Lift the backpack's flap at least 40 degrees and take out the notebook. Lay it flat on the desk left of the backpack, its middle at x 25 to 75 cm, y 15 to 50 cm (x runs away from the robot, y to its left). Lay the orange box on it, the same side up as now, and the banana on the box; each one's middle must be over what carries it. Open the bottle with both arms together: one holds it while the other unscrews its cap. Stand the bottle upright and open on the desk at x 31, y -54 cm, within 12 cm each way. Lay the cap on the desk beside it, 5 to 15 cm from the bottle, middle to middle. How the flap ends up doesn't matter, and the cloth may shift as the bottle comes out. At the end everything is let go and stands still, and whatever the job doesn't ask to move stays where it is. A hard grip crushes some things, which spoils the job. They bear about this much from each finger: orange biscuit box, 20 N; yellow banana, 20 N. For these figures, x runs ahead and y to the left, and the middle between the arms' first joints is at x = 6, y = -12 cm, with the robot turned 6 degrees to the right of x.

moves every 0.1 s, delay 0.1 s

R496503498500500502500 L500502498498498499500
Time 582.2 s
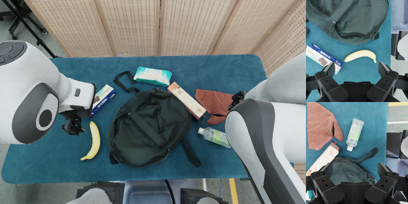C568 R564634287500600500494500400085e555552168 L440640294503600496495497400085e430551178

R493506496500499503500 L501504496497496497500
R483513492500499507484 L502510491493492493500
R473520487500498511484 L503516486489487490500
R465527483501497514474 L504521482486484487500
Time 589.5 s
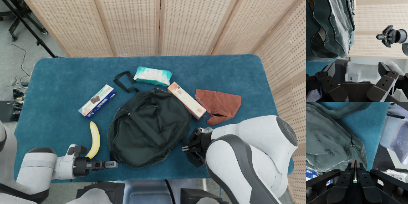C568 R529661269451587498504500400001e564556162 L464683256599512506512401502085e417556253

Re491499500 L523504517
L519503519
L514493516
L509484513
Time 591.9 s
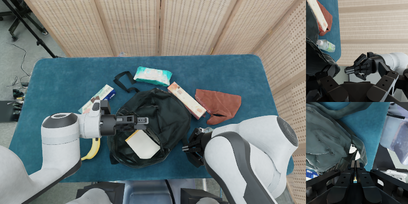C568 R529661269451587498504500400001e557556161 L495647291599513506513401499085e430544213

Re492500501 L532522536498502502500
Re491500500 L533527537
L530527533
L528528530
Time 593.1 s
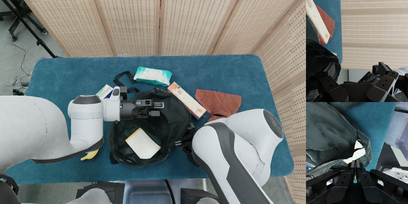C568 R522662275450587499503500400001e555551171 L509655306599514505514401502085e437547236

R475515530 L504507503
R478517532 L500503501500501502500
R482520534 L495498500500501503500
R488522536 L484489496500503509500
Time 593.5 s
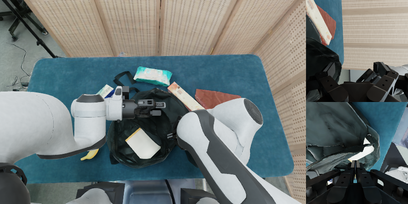C568 R515665282451587498504500400001e554546185 L510657307599515504515401501085e437547238

R491524537 L473481492500506514500
R495527534 L462471488500508519500
R497529530 L454463487500509522500
R500531523 L453471484501508524500
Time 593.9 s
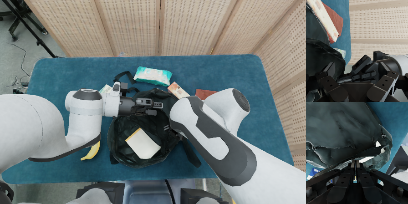C568 R512671291450587498504499400001e553544200 L505656307596528498528404498085e436546232

R502532518 L456483481502508524500
R503529512 L461503477503508524500
R503525509 L465519474504509524500
R502520507 L467530472504510524500
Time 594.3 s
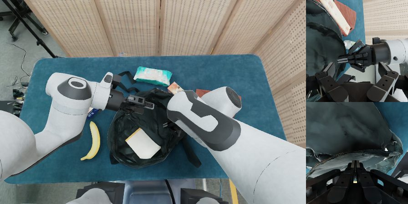C568 R512679295450587497504499400001e552544212 L494653304586550490549413490085e432544219

R502517505 L468534471504510525500
R502513504 L467534472504509525500
R502511504 L467532474505509525500
R501508503 L466530475505508524500
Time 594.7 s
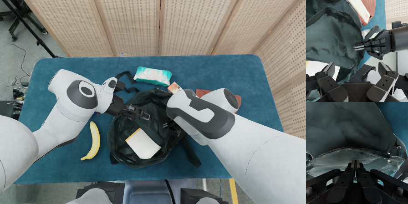C568 R512683296450586497504498400001e552545217 L487664299571569483565428478085e433544217

R501506503 L467526476505507522500
R502506503 L471521479504505518500
R502506503 L473517482504504516500
R502506503 L475514484503503514500
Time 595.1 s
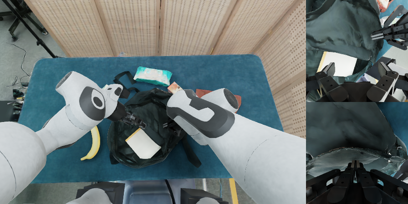C568 R512683296449586497504499400001e552545218 L481673294555581481575442467085e434544216

R502506502 L476511486503502513500
R502506502 L478509487503501511500
R502506502 L479507488502500510500
R503506502 L480505489502499509500
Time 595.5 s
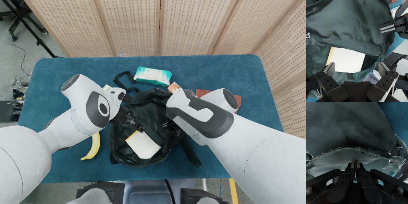C568 R512683296450586497504499400001e552545218 L479677292547586480577449462085e435544216

R503506501 L480504490502499509500
R503506501 L480504490502499509500
R503506501 L480505490502499509500
R503506501 L481503491502498508500
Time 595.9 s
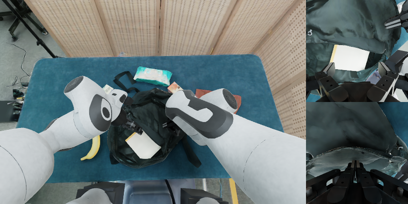C568 R512683297450587497504499400001e552545218 L477679291541589480579454458085e435544216

R503506501 L483501492501497506500
R503506501 L484499493501497505500
R503506501 L484498494501497505500
R503506501 L484498494501497505500
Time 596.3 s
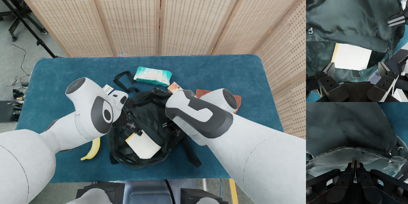C568 R512683297450587497504499400001e552545218 L476680290539590481579456458085e436544215

R503506501 L485498494501497505500
R503506501 L487497494501497504500
R503506501 L492497496501498502500
R503506501 L496498497
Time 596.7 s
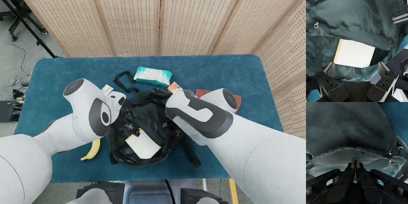C568 R512683297450587497504499400001e552545218 L473680289537591482582459459085e435544213

R503506501
R503506501
R503506501 L501501501
R503506501 L501501502
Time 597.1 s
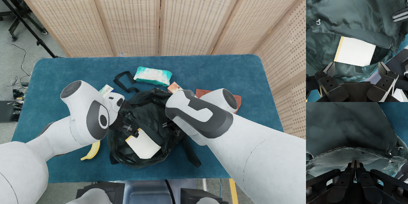C568 R512683297450587497504499400001e552545218 L472679288536592483582460459085e435544210

R503506501 L501501502
R503506501 L501501502
R503506501 L501501502
R503506501 L501501502
R503506501 L501501502
R503506501 L501501502
R503506501 L501501502
R503506501 L501501502
R503506501 L501501502
R503506501
R503506501
R503506501
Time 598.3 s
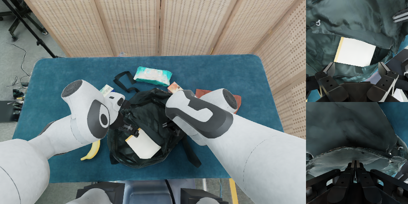C568 R512683297450587497504499400001e552545218 L472679288536592482582460459085e435544211

R503506501
R503506501
R503506501
R503506501 L501503499
R503507501 L503508499499501498500
R503509501 L506519499498502496500
R503511501 L510529499497504494500
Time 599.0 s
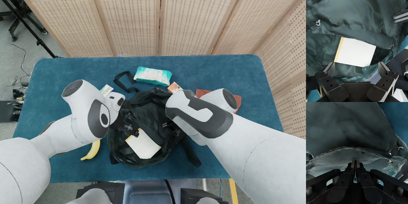C568 R512683297450587497504499400001e552545218 L472680288536591482582460459085e435544213

R503512501 L512536500497504493500
R503512501 L513541501497504494500
R503512501 L512542502498502495500
R503512501 L510540503499501496500
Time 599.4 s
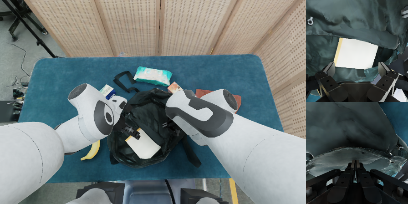C568 R512683297450586498504500400001e552545218 L474690287539589478579455458085e437544224

R503511501 L508529503
R503511501 L507525503
R503511501 L506521504
R503511501 L506519503
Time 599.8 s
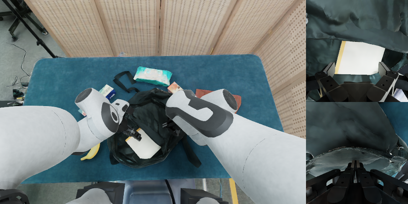C568 R512683297450586498504500400001e552545218 L475699288540589476578454458085e440547236

R503511501 L506514502
R503511501 L506512502
R503511501 L507510502
R503511501 L507510502
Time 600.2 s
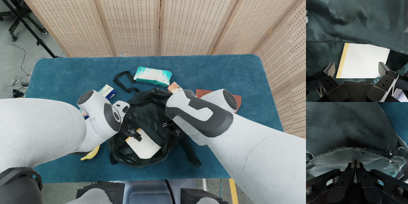C568 R512683297450586498504500400001e552545218 L474703288540588476578453458085e441549241

R503511501 L507508502
R503511501 L506508501
R503511501 L506509501
R503511501 L506507501
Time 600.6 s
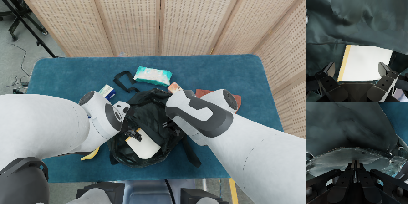C568 R512683297450586498504500400001e552545218 L475706288540588476578453458085e442550244

R503511501 L507506501
R503511501 L507505501
R503511501 L507503501
R503511501 L507502501
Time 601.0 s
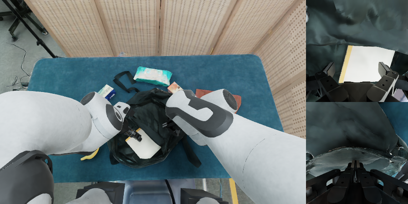C568 R512683297450586498504500400001e552545218 L474707288540588476577453458085e442551245

R503511501 L507501501
R503511501 L507500501
R503511501 L506500501
R503511501 L503500500
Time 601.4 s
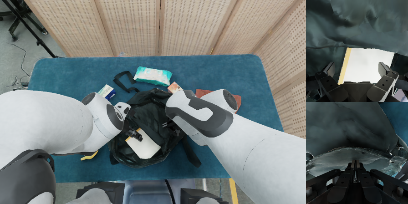C568 R512683297450586498504500400001e552545218 L476708288541588477577453458085e442551246

R503511501
R503511501
R503511501
R503511501
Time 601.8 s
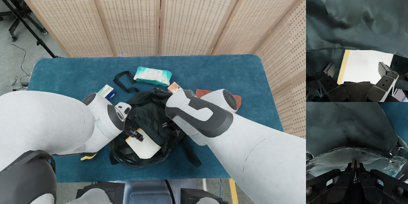C568 R512683297450586498504500400001e552545218 L476708288542588477577452457085e443551246

R503511501 L501499499498500498500
R503511501 L502498498497500496500
R503511501 L506497496495499493500
R503511501 L509495494493498489500
R503511501 L509493494493497488500
R503511501 L508491495493497487500
R503511501 L506488496492498487500
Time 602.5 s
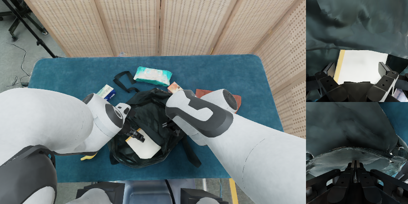C568 R512683297450586498504500400001e552545218 L479707287549584474574445461085e442551247

R503511501 L504485497491499486500
R503511501 L503483499491499485500
R503511501 L503482497491500485500
R503511501 L503482495491501485500
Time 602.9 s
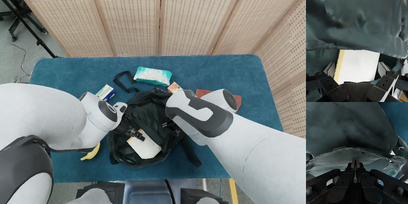C568 R512683297450586498504500400001e552545218 L480704287559575471567434466085e440552249

R503511501 L503482494491501485500
R503511501 L505485492493502486500
R503511501 L506487490494502487500
R503511501 L505491491496502490500
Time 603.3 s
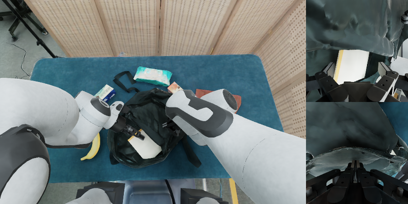C568 R512683297450586498504500400001e552545218 L482700286568566467558425469085e437553251

R503511501 L505492492497501491500
R503511501 L507492492498501491500
R503511501 L508492492498500491500
R503511501 L507492492498500492500
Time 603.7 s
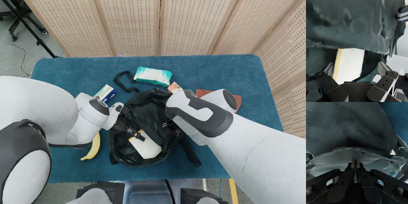C568 R512683297450586498504500400001e552545218 L484699284572561466553421469085e437554252

R503511501 L506492492498500492500
R503511501 L504492493498500493500
R503511501 L503492494498500495500
R503511501 L502493495498500496500
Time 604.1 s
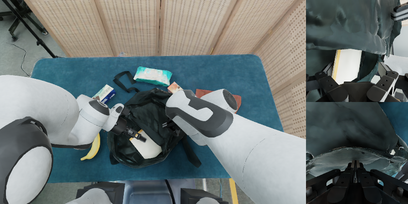C568 R512683297450586498504500400001e552545218 L485699284574558466549419469085e437554253

R503511501 L501493495498500496500
R503511501 L501493495498500496500
R503511501 L501493495498500497500
R503511501 L501494496498500497500
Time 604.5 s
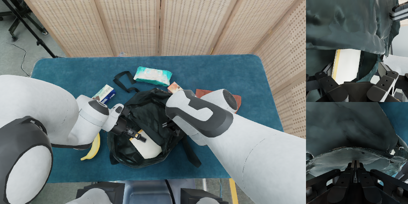C568 R512683297450586498504500400001e552545218 L486698283575556466548418469085e437554254

R503511501 L500496496
R503511500 L500497497
R503511500 L499499497
R503511500 L499500497
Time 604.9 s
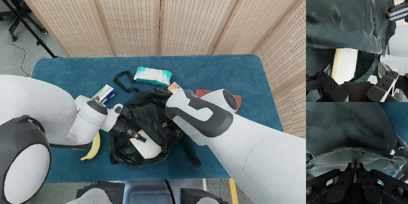C568 R512683297450586498504500400001e552545218 L486697283577554466546416471085e436554254

R504511500 L499500498
R503511500 L499500498
R503511500
R504511500
R504511500
R504511500 L497499501499500500493
R503511500 L496498502498500499493
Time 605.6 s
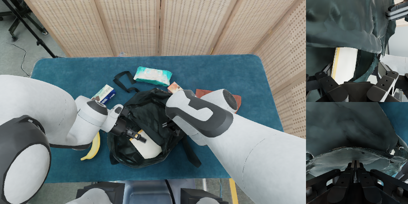C568 R512683297450586498504500400001e552545218 L486697282577554465546416471084e436554254

R504511500 L494497505495499498482
R504511500 L492496508493498497487
R504511500 L491497510491497496477
R503511500 L492498511489496496487
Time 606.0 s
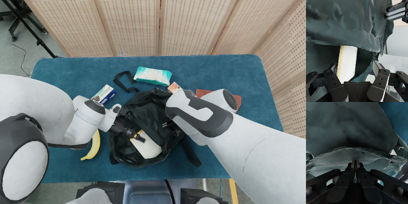C568 R512683297450586498504500400001e552545218 L485696283578551465544414473064e435555254

R504511500 L492500511489496496475
R503511500 L493501511488496496485
R504511500 L494502510488496496474
R504511500 L494502510488497496481
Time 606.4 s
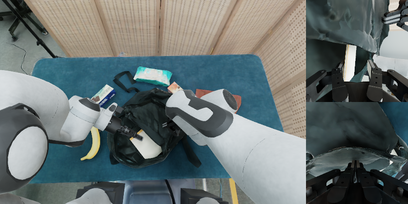C568 R512683297450586498504500400001e552545218 L483695284583544465540410481039e432557258

R504511500 L495503509488497496477
R504511500 L496502508487497496486
R504511500 L496503508488497496477
R504511500 L497500507488497495486
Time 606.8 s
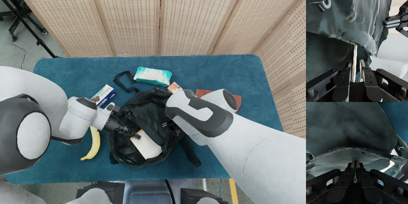C568 R511683297450586498504500400001e552545218 L481696285586538464536407490011e430560263

R504512500 L499498506491498496492
R504512500 L499498506492499498495
R504512500 L501495504490498499495
R504512500 L502493503488496500495
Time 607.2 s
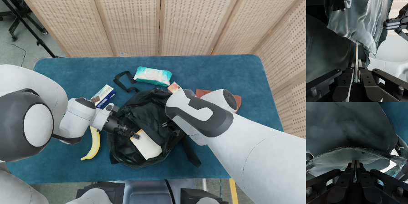C568 R511683297450586498504500400001e552545218 L481697286587533464533406495005e429563266

R504512500 L504491500483493500495
R504512500 L506488498479491500495
R504512500 L508486496477489499494
R504512500 L510484494475487498494
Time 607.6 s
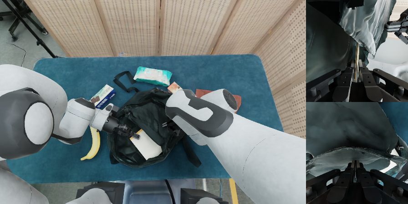C568 R511683297450586498504500400001e552545218 L481697285588531465534406503007e428564267

R504512499 L508482491476489498493
R503512499 L506478489478492498492
R502512498 L501475486480498499492
R502513498 L497472483482502499491
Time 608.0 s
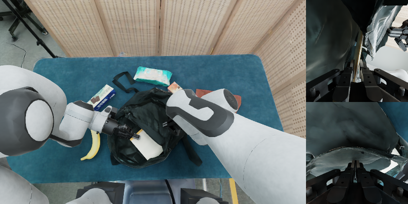C568 R512683297450586499504501400001e552545218 L480697285591528468535408518009e427565268

R502513497 L493468481483505500491
R503514497 L489465479483507501491
R504515497 L486462477482507501490
R505516496 L485461475482507501490
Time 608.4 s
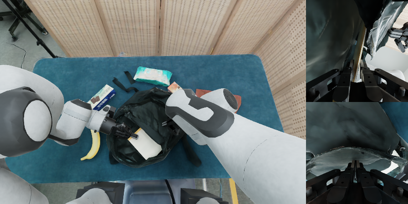C568 R511682298449586499504501400001e552545218 L478695285590528465537410524010e427564267

R506516496 L480458474481507501490
R508518496498500497499 L473456472480507501490
R510519496498500497499 L464453470478507502490
R515522497498501496499 L457451468478506502490
